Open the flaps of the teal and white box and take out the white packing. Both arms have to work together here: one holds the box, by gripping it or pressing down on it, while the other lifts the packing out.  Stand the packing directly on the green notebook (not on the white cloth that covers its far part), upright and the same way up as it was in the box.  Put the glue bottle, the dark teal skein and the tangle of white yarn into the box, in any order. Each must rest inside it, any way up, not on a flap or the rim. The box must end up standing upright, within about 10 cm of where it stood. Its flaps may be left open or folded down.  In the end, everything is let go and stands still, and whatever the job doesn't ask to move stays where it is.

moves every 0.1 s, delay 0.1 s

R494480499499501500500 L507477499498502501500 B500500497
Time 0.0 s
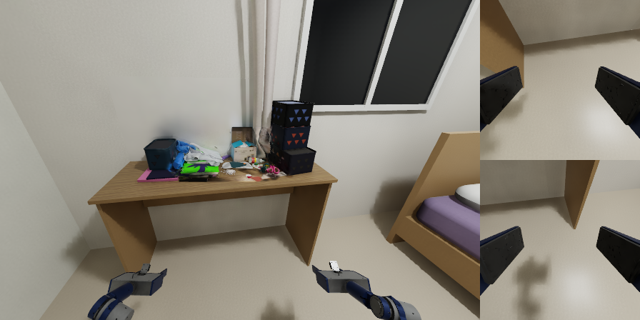C524 R599686372500566575600501500087e601636241 L408689369501569572600501498086e401636241 E500524

R489460498498503501500 L514453500496504501500
R486452499498503501500 L517444502495505501500
R486454498498503501500 L516446500495504502500
R487455498498503501500 L517445501496504501500
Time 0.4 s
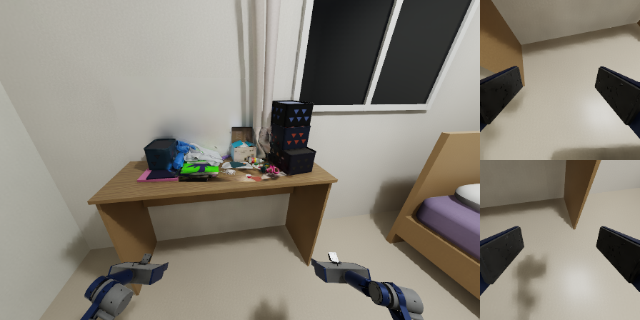C524 R595671370502569572600500497087e594636245 L413672367503575566600503493086e399635248 E500524

R487455498498503501500 L518445501496505501500
R488455497498503501500 L519445501495505501500
R487455497498503501500 L520445501495504501500
R488457497498503500500 L521445501496504502500
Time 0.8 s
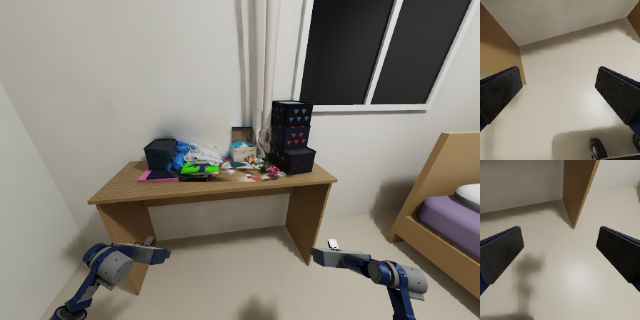C524 R590652369505572569600501492087e587635255 L420650366506581559599503486086e401631266 E500524

R488458497499503500500 L521447500496504501500
R488458497499503501500 L522447500496504501500
R488458496498503501500 L523446500496504501500
R488457496498503501500 L523446500496504501500
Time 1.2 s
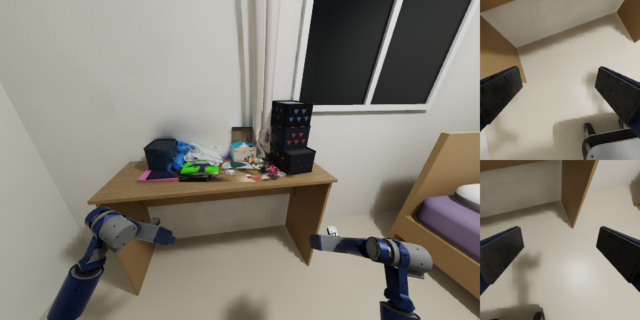C524 R585635366508575566599501488087e580630268 L429629365507585552598504480086e408621287 E500524

R488458496498502501500 L524446500496505501500
R489459496499502501500 L525446499496505501500
R490460495499503500500 L525447499497504501500
R489459495498503500500 L526447499497504501500
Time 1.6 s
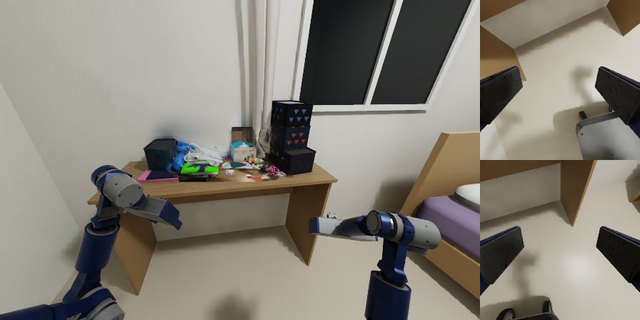C524 R580618364509577563599502483087e573621282 L439608364509589545596504473086e419603304 E500524

R489459495498502501500 L527447498496504501500
R490461494499502501500 L527447498496504501500
R491462494499503500500 L527449498496504500500
R492465495498503500500 L526453497496504500500
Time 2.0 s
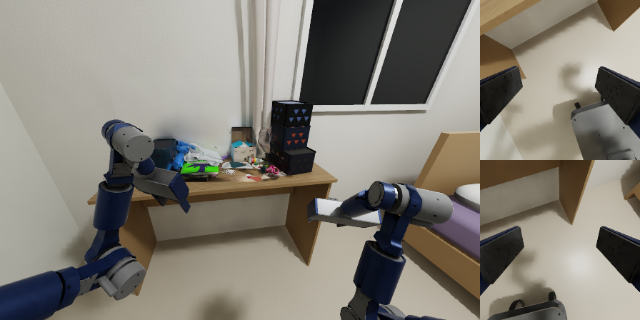C524 R576602361511580560598502479087e569608295 L450587363509592538595504468086e430582313 E500524

R492467495 L525456497497504501500
R494473496499501500500 L521463498498503501500
R495478497499502500500 L518469498498502500500
R496482497 L515474499498502500500
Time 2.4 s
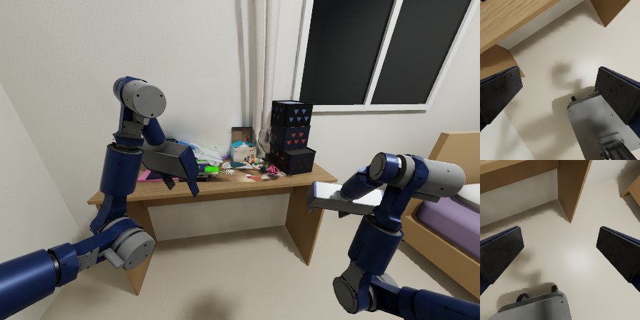C524 R573590358513581557597501476087e566596303 L459571361510594532593503463086e437564315 E500524

R497484497e488485504 L513477499
R497485498500501500500e486484497 L512478499499502500500
R496485498499502501500 L512479499
R497483498 L513477499499501501500
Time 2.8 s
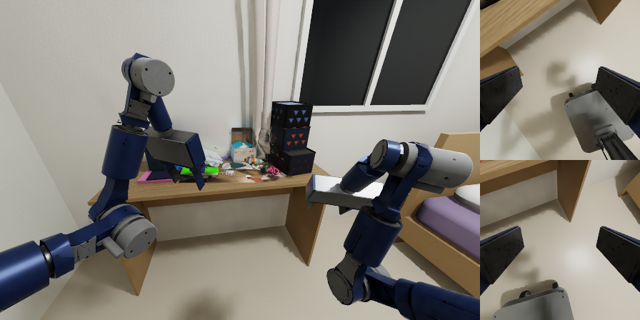C524 R566588355515582555596501472087e555594303 L459567362511595528591502458086e434558316 E500524

R497483497499501500500 L514476499498502501500
R497484497e489481489 L514476499498502500500
R497484497500501500500e487482487 L514476499498501500500
R496484497499501500500 L513477499498502501500
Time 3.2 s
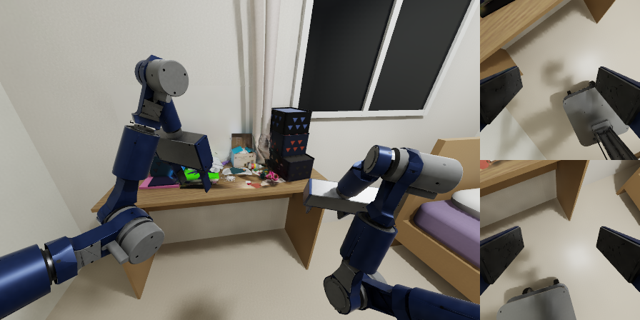C524 R566593352514583554596501473087e555598298 L465571357511596526591501458086e442559310 E500524

R497484498 L513477499497502501500
R498484498500501500500 L513477499497501500500
R498485497499502500500e492482488 L513477499497501501500
R497485497e490481488 L514476499498502501500
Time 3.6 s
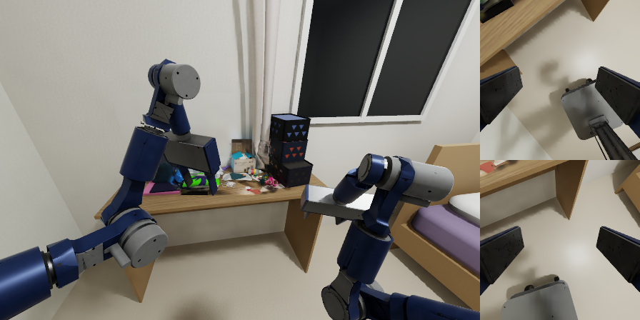C524 R569596351515584552596501471087e557599295 L474571357511597523590501456086e449557309 E500524

R496484497 L514476499497502501500
R497484497500501500500 L514477499499502500500
R499490499 L509483501498501501500
R499489499499501500500 L509483500497501501500
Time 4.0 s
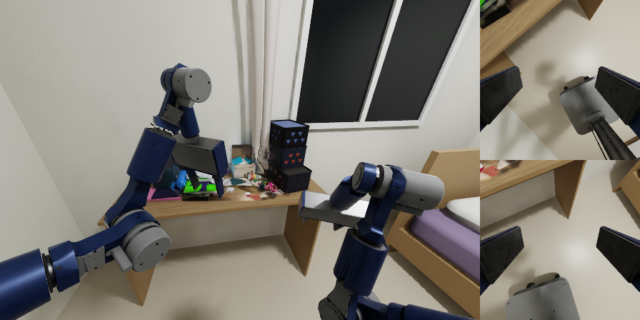C524 R566604349515585551596500471087e554606291 L478577355510597520589500455086e451561306 E500524

R498487497 L512480499
R497485497 L513479499499501500500
R498491499 L508486500
R500496501 L503494500
